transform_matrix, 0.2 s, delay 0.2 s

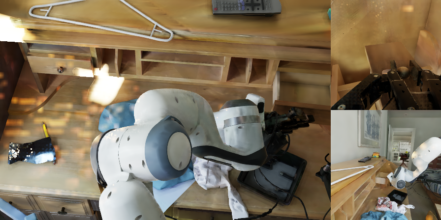R 629 -239 192, 46 -85 -25, -5 26 -97, 22. Camera -188 -26 1352, 54 14 -83, 26 -97 0
matrix: -0.886 -0.051 0.462 0.629 -0.458 0.255 -0.851 -0.239 -0.075 -0.966 -0.249 0.192; gripper: 0.022

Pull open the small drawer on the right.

matrix: -0.893 -0.055 0.446 0.625 -0.442 0.280 -0.852 -0.239 -0.078 -0.958 -0.274 0.192; gripper: 0.033
